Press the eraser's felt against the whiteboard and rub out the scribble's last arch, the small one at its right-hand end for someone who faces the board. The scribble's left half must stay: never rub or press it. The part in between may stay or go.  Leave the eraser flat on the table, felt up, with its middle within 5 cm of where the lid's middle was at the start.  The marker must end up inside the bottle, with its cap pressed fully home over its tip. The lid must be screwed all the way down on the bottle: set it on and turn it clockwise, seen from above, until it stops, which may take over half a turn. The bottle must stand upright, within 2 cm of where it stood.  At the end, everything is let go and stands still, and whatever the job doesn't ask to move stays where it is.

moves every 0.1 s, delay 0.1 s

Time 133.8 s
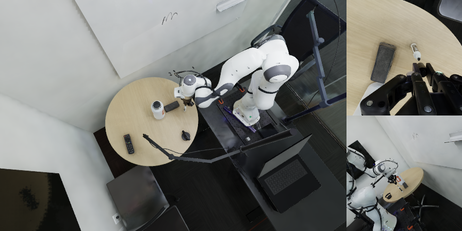C573 R527811369498600500570501429017e617669367

R504510501
R504505500
R503502500
R503500500
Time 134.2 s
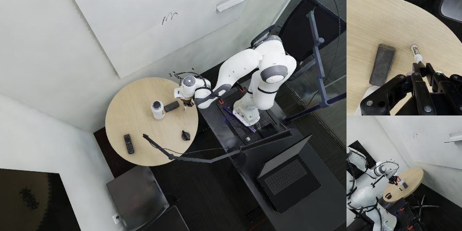C573 R527814369499600500570501429017e615670367

R503500500
R504500500
R504500500
R504501500
R503502500
R502505500
R501508500
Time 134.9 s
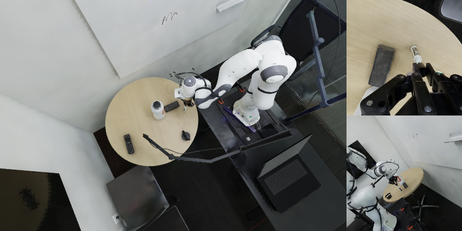C573 R528815369498600500570501429017e614670367

R501512500
R500515500
R500517500
R499518500
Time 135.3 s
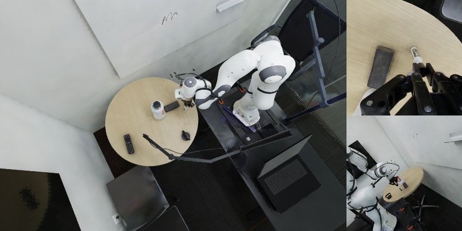C573 R528818370498600500570501429017e613671367

R499517500
R499516500
R498513499
R498510499
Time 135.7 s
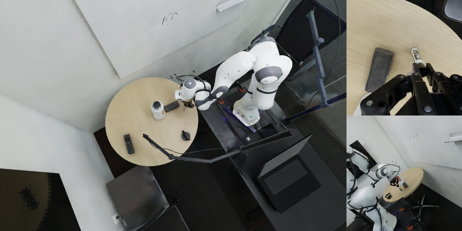C573 R528822370498600500570502429017e609672367

R499508499
R499508499
R499507499
R499505499
R499498499
R499492499
R496476499
R493460498
R484438496
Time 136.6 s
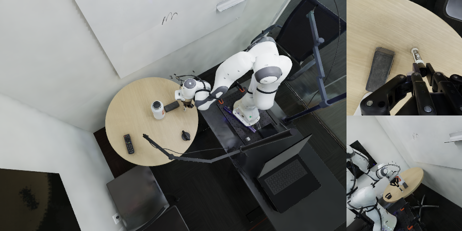C573 R528821370498600500570502429017e610672367

R476420495
R466410493
R460408492
R455412491
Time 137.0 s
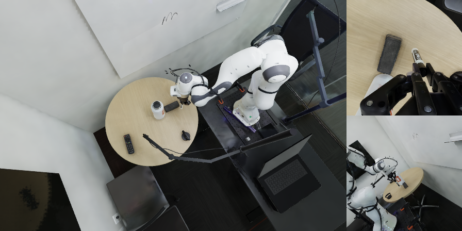C573 R519802369497600499571501429017e617669367

R452418490502501498490
R446422489502502497490
R442425489502502497490
R435431490503502497490
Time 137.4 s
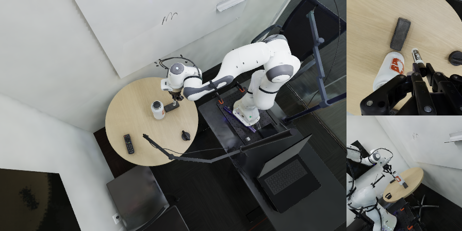C573 R505777366496600498572502430017e619669367

R431437490503502497490
R432452491503503496490
R434465492503503496490
R447486495504503496490
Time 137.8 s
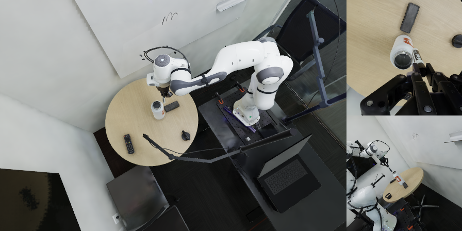C573 R487757363495600497572502431017e609673366

R460502497504503496490e453527503
R476511499504503496490e468520503
R488512500503503497490
R496507503503504498490
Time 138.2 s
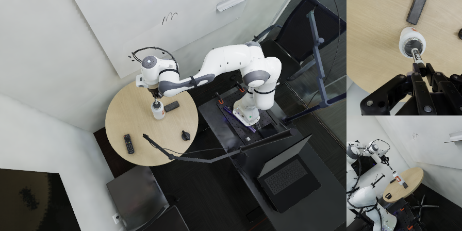C573 R475759361497600498573501431017e597679366

R499501504503504498490
R500496504503503499490
R500494503503503499490
R500494503503503499490
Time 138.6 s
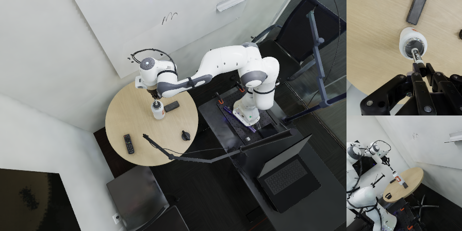C573 R475761361498600498572500431017e595680367

R500495503503503499490
R501495503503503499490
R501496502503503499490
R501497501
hold
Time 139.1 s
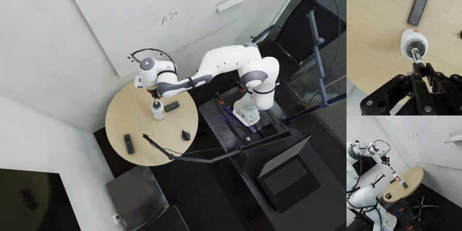C573 R474760361498600500571501429017e595680367

hold
hold
hold
hold
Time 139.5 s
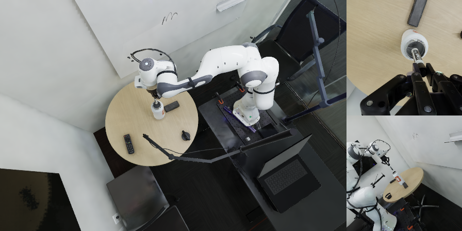C573 R474760361499600501570501429017e594681367

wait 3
R501504500
R501508500
R501520499
R501532498
R501545498
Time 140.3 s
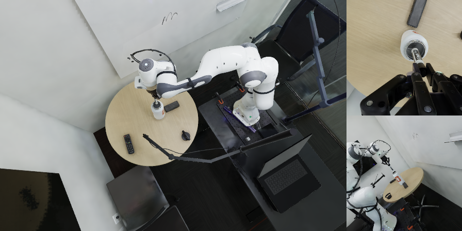C573 R475762361500600501570501429017e593681367

R500554498
R501557498
R501556498
R502548498
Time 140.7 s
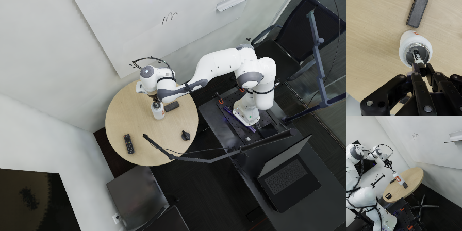C573 R474777361501600500570500429017e591683367

R502540498
R502528499
R502520499
R501512500
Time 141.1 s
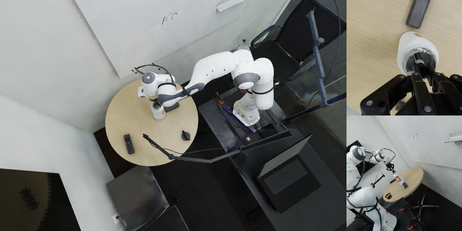C573 R475789360501600500570500429017e588686367

R501508500
R501505500
R501503500
R501502500500500502514
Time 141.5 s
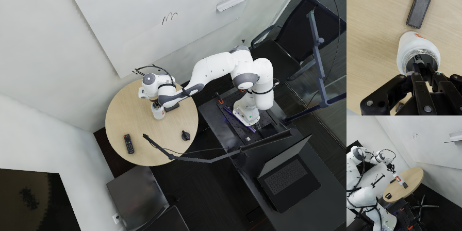C573 R475791360501600500570500429017e587686367

R501502500500500502507
R502501500500500502507
R503500500
R503498500
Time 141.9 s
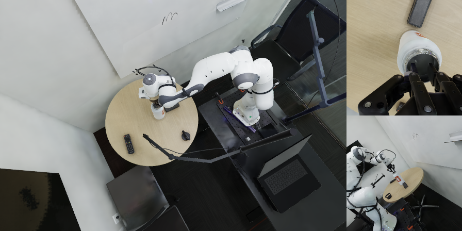C573 R474792360499600500570501429024e587686367

R503497501
R503493501
R502491501
R504485499500498500500
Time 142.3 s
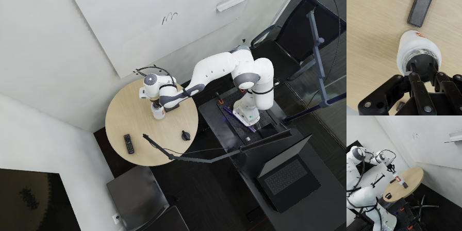C573 R474792360498600500570501429024e588685367

R505479498500495499500
R516477489500486499506
R527477481500478498506
R544489468501468498517
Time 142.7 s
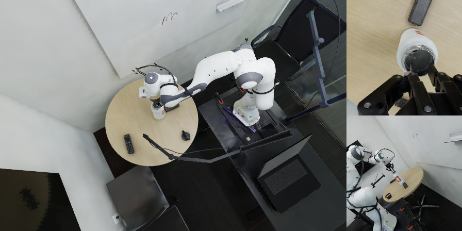C573 R475786359496600500574503433028e591683367

R556500460501461497513
R565516454501459498522
R566527453500459499513
R566536455500460500523
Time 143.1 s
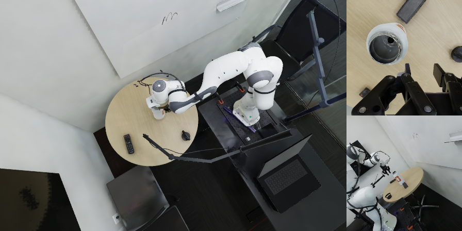C573 R489787345499600499593501463047e600677364

R565540457500460500516
R563544458500460501521
R561546458500459501512
R555549460500459501518
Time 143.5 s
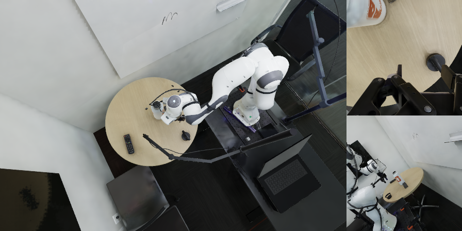C573 R509800330500600499600500502071e606674361

R550551462500458501510
R539550469500461501509
R528551474499465500500
R514545482499474500500e468517501
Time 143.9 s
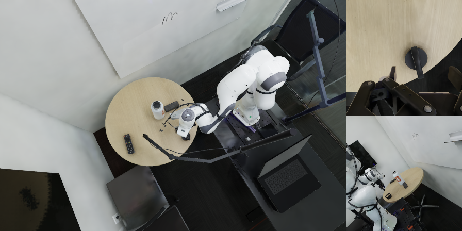C573 R526816319499600500591501540086e606674358

R503540487498481499500e465519503
R494531492498489499500
R489524495498494499500
R487517496498496500500
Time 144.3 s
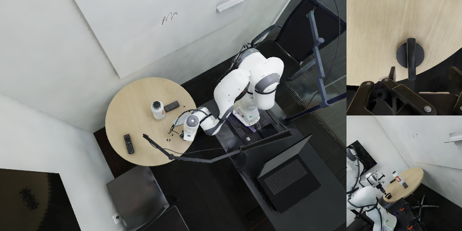C573 R532827316499600500583500556087e601677357

R486511495498497500500
R486507496
R485505497
R485503497
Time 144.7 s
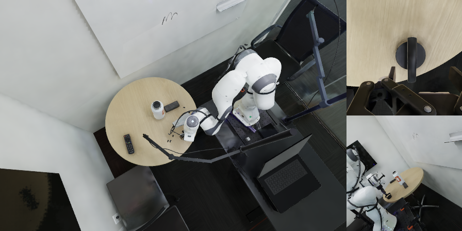C573 R532830315499600499582501558087e598679358

R485503498
R485503498
R486503498
R488504498
R492504499
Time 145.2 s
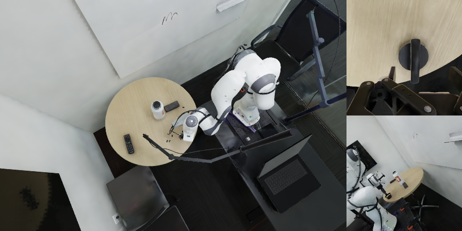C573 R530830315499600499581502558087e597679358

R496503499
hold
hold
R502498500
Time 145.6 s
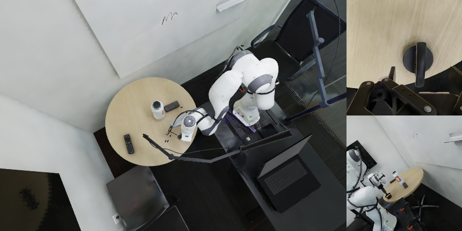C573 R528831315499600498581502559087e595681358

R503497501
R503497501
R503497501
R502497501
R502497500
R502497500
R501497500
R501497500
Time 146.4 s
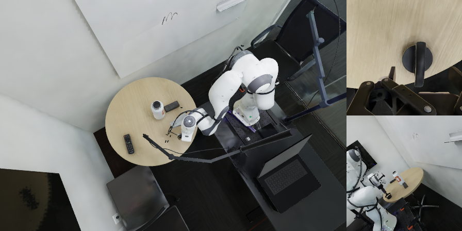C573 R528831315500600498581501559087e595681358

R501498500
hold
hold
R502501500
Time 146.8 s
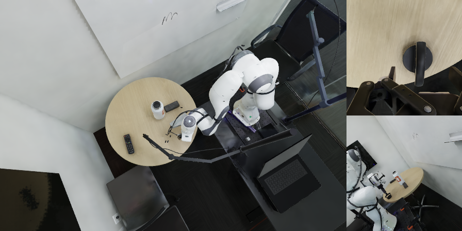C573 R528830315500600498581501559087e595681358

R502501500
R502503500
R502505499
R501511498
R500516497
R498519497500500501500
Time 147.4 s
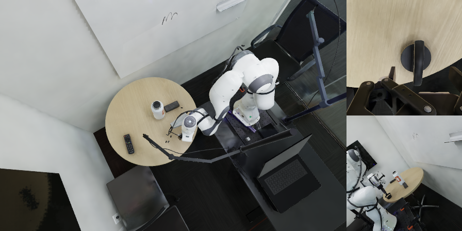C573 R529831315500600499580501559087e595681358

R497522497
R495520497
R494518497
R493514497498501501460
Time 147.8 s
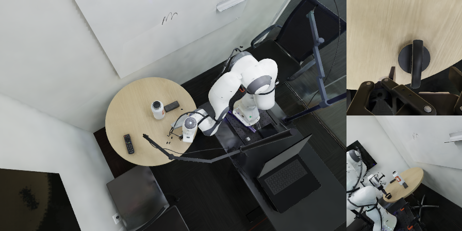C573 R531834315501600500580500560087e594682357

R492512496498501501460
R492510496498501501460
R492509496498501501460
R491509496498501502460
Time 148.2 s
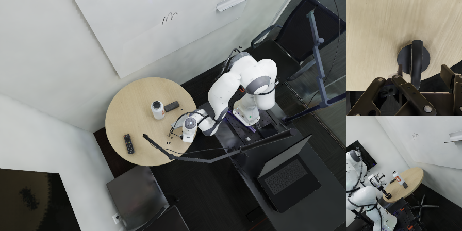C573 R531835315501600500580499560060e593683357

R491509496498501502460
R493509497499501501460
R495507498500501500462
R497504498500501500472
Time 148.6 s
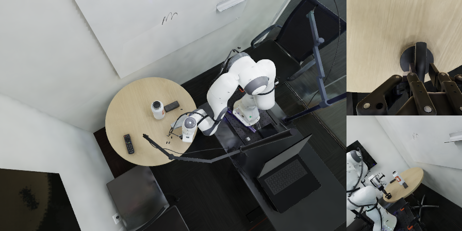C573 R529837314500600499580501560023e592684357

R498501498500501500481
R500501499500500500483
R501501500500500500483
R501496500500500500483
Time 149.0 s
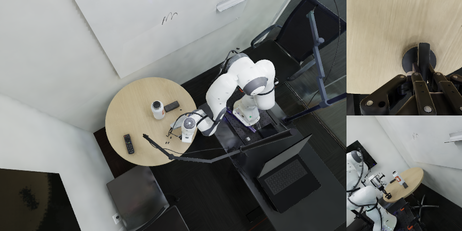C573 R529837314500600498580501560017e591684357

R501492500
R497475503
R494459506500499500490
R486437515500497500490
R481420524501495499490
R474410535501494499490
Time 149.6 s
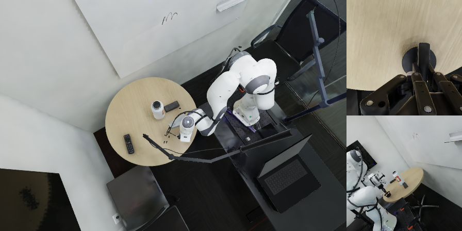C573 R524830314499600498580503560017e594682358

R470407542501494499490
R467410544500493498490
R466416544500493498490
R464422542499493498490
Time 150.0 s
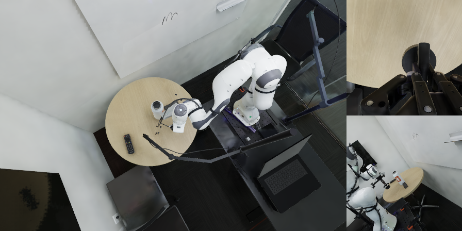C573 R511805327497600500578502563017e604675362

R463427540499493497490
R460432541498493497490
R456434542497493497490
R452445543497492497490
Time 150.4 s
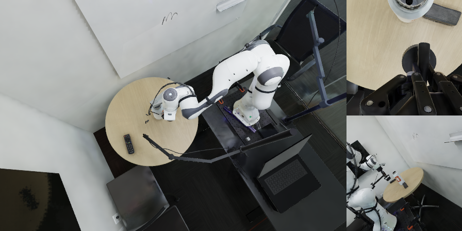C573 R497784341497600502575502566017e607674365

R448456542496492496490
R451479538496492496490
R453498534497492496490
R466512523497492496490e462526520
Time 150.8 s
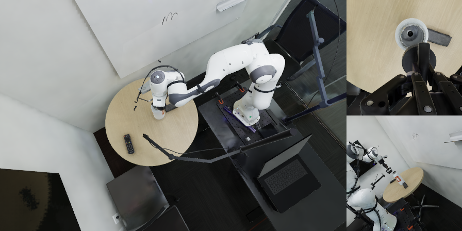C573 R482771355496600501572502569017e600677369

R478518513497493496490e470522517
R490511503497494496490
R498501498497495497490
R502493495498495498490
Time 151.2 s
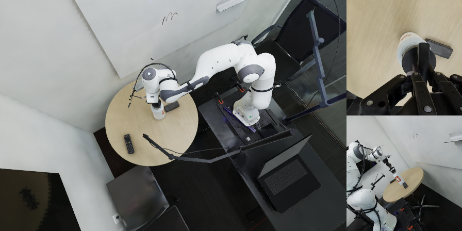C573 R474777361498600500570501571017e591683373

R505491497498496498490
R506492497498496498490
R507492498498496498490
R506493499498497498490
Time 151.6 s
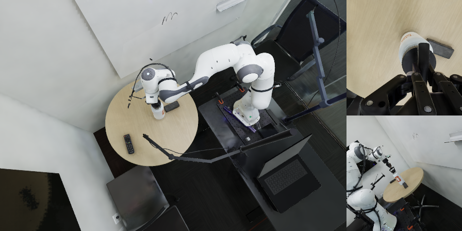C573 R474777361499600500569501572017e591684374

R504495499
R503497499
R502498498
R502500497
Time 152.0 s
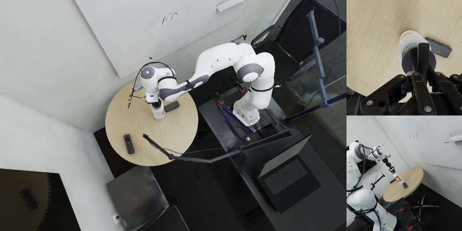C573 R475775361500600499567501574017e591684374

R502500497
R501500498
hold
hold
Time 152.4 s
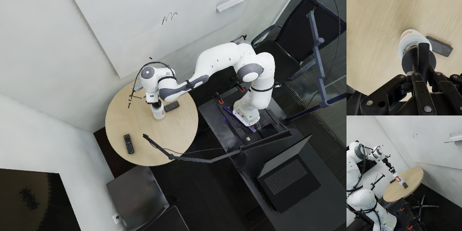C573 R475775360500600498567501574017e591684374

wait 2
R501501501
R501502501
R501504501
R501507501
R500509502
R499511502
R498510502
R497510502
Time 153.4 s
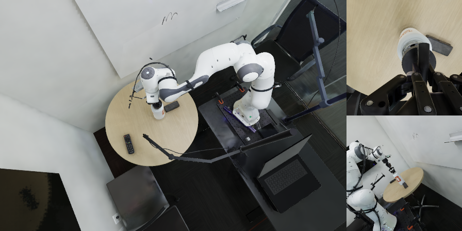C573 R476777360501600498567501574017e591684374

R496508502
R496508502
R496508501
R496508501
R497508501
